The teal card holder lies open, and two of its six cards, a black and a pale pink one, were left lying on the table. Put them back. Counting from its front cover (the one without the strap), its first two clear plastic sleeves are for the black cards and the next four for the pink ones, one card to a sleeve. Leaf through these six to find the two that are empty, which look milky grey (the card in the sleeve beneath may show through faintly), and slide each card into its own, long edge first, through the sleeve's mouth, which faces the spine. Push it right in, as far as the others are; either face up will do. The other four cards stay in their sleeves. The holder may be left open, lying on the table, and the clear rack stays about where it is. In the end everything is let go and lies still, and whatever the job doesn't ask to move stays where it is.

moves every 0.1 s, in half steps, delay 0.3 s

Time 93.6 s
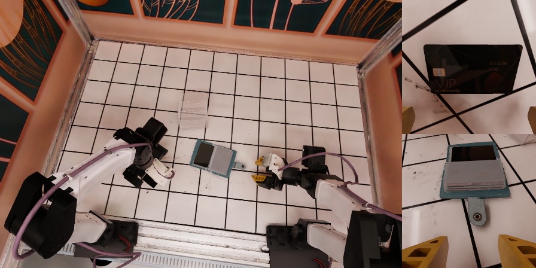C569 R547704298418551526532503595041 L458708299499600500444499417093

hold
hold
hold
hold
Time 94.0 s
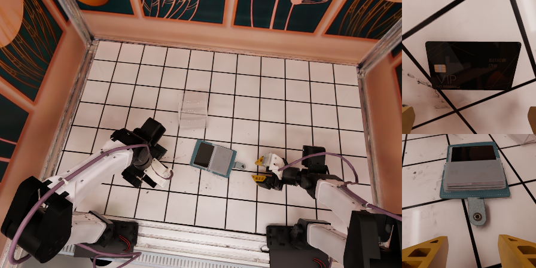C569 R547704298418551526532503595041 L458707299500600502444501417093

L502510498
L502520498498502498500
L500524498
L500524502
L502522504
L502524502
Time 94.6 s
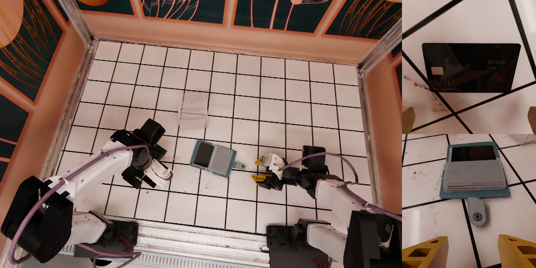C569 R547704298418551526532503595041 L458708299500600502444501417093

L502526500
L500530498
L500524498
L502518500
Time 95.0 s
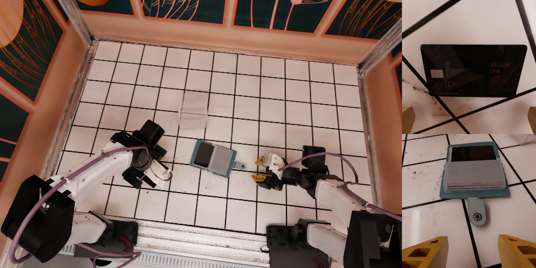C569 R547704298418551526532503595041 L458710299501600503443503418093

L502512500
L500512498
L500512498
L500512498
